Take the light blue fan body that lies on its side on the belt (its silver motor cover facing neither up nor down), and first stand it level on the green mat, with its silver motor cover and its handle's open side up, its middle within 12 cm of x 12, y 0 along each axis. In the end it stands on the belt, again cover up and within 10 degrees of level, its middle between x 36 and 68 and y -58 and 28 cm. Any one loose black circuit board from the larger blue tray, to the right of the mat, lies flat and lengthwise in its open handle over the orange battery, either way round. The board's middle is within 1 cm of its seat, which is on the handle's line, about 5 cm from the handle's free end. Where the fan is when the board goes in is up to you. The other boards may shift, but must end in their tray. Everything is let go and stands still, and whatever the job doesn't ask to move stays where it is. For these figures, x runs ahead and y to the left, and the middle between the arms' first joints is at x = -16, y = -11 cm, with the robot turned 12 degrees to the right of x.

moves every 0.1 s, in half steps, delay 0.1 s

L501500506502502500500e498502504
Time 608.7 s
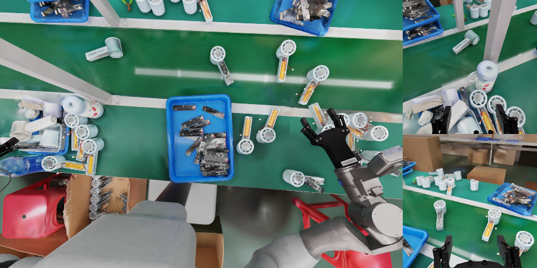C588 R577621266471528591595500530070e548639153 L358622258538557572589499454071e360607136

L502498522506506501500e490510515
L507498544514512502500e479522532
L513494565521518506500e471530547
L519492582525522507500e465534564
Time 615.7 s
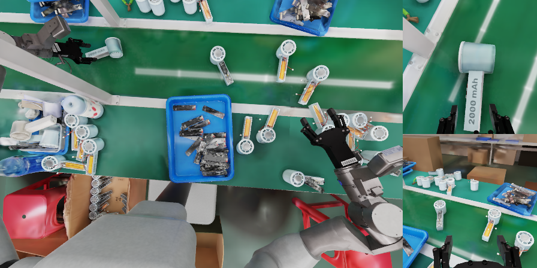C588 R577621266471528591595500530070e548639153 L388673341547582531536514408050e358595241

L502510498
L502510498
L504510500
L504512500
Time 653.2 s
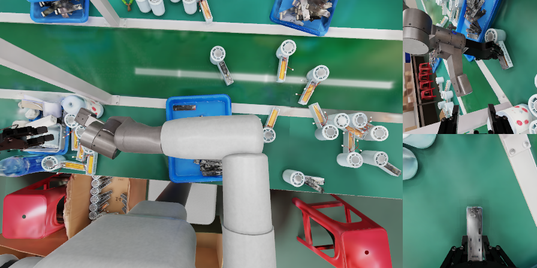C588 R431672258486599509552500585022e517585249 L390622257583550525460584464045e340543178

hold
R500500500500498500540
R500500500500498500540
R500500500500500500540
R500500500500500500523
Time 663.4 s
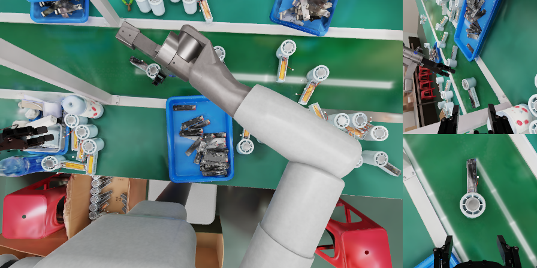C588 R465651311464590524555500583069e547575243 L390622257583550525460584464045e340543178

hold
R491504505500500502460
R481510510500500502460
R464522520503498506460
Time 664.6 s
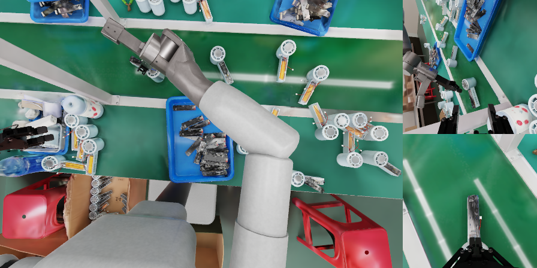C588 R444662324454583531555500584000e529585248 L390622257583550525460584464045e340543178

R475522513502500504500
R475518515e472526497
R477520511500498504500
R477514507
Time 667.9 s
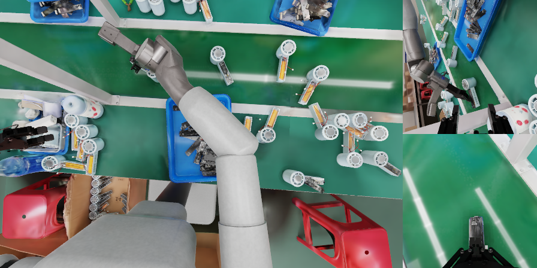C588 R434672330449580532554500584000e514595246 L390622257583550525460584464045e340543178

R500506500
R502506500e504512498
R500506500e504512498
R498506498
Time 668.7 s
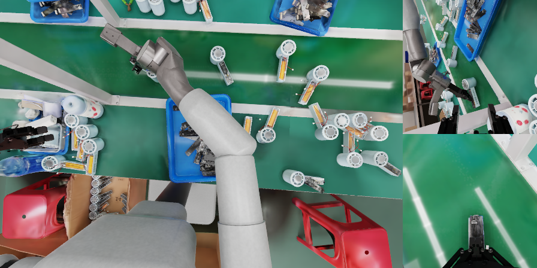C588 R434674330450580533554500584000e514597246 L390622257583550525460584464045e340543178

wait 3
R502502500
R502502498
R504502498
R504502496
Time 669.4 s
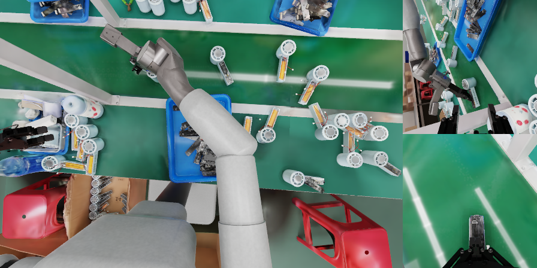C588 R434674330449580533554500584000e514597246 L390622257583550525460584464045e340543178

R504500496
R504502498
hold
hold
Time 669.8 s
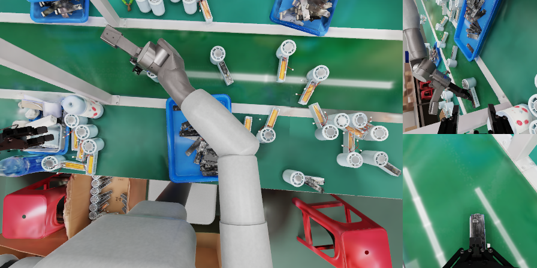C588 R434674329449580533554500584000e515598246 L390622257583550525460584464045e340543178

hold
R500490500
R498480500
R504460500500500500540
R508442499502500500540
R525444489500500498540
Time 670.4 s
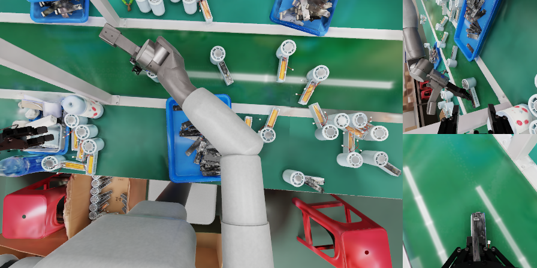C588 R435670328450581532555501584018e518596246 L390622257583550525460584464045e340543178

R538454478498500496540
R549460474497500494529
R551460472499498494516
R551460472499498494500e563492489
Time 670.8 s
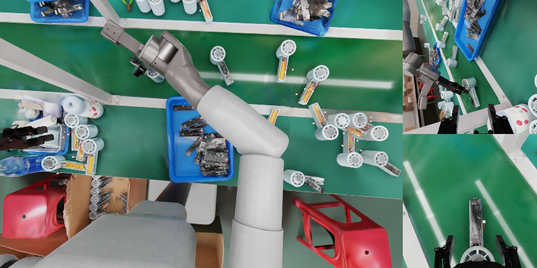C588 R444663323454583530555501584068e530592247 L390622257583550525460584464045e340543178

R551460470497500494500e559492487
R547462471496500496500
R541468473498500496500
R528472485
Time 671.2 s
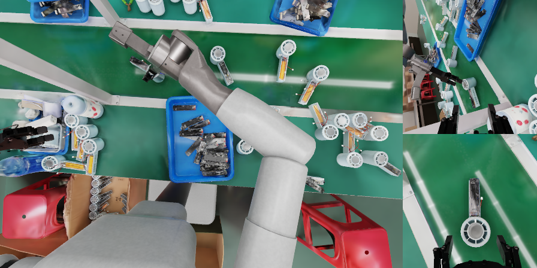C588 R454658317457586527555501584069e540590245 L390622257583550525460584464045e340543178

R523476487500498498500
R523478487500498496500e520472496
R521480492
R517482494502500498500
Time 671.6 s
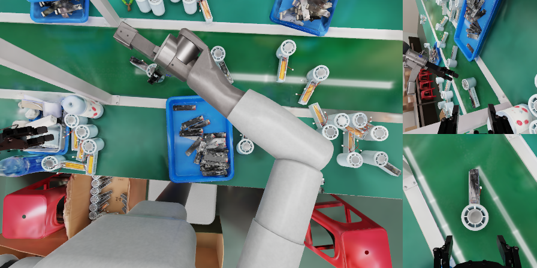C588 R460654313459588526554501584069e546587243 L390622257583550525460584464045e340543178

R513486494
R508488495500500498500
R506488497e504472502
R504486498e504468502
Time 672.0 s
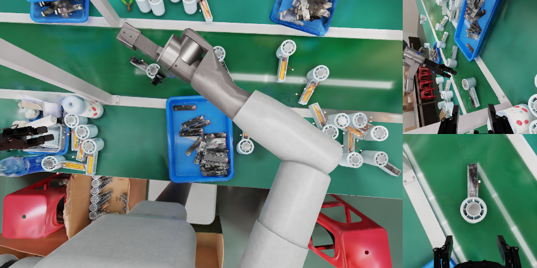C588 R463653311461589525555501584069e548585242 L390622257583550525460584464045e340543178

R510488501
R508488499
R506490497500500498500
R502492500
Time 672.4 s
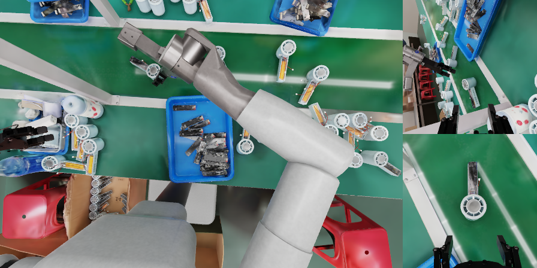C588 R464652311461589525555500584069e550581242 L390622257583550525460584464045e340543178

R498492502e500484500
R498494502e500486500
R498492504
R496494504
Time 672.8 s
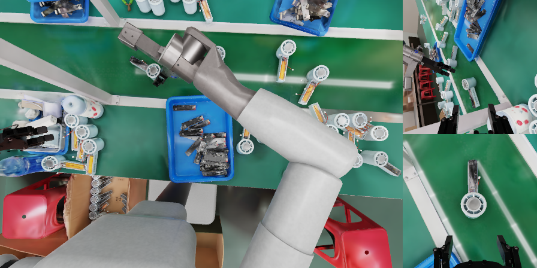C588 R465651310462589524555501583069e550579242 L390622257583550525460584464045e340543178

R496494502
R498496502
R498496502
hold
hold
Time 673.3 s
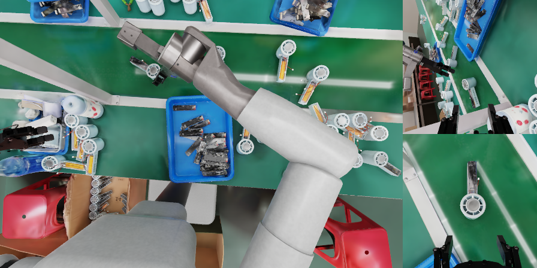C588 R465651311462589525555500584069e550579242 L390622257583550525460584464045e340543178

hold
hold
hold
hold
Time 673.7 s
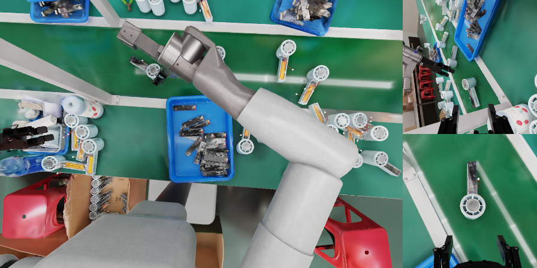C588 R465650311462589525555500584069e550579242 L390622257583550525460584464045e340543178

hold
hold
hold
hold
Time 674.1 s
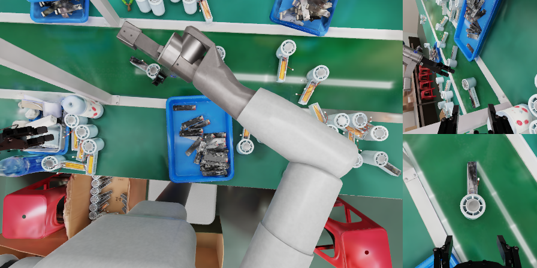C588 R465650311462589525555500584069e549579242 L390622257583550525460584464045e340543178

hold
hold
hold
hold
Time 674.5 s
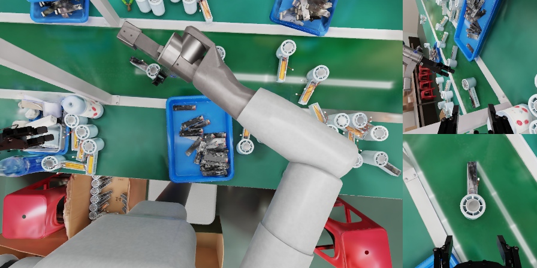C588 R465650311462589525555500584069e549579242 L390622257583550525460584464045e340543178

done
